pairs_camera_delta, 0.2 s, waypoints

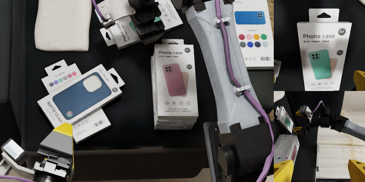R -129 83 1046, 28 -87 40, 8 -39 -92, 67. L -1 -168 1317, -12 33 94, -42 -87 26, 92. Camera 1229, 10 -38 -92

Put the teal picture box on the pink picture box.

R: grip=+1 | L: position x=-10 y=+6 z=+25 rotation rx=+1.2 ry=+0.0 rz=+0.9 grip=+1
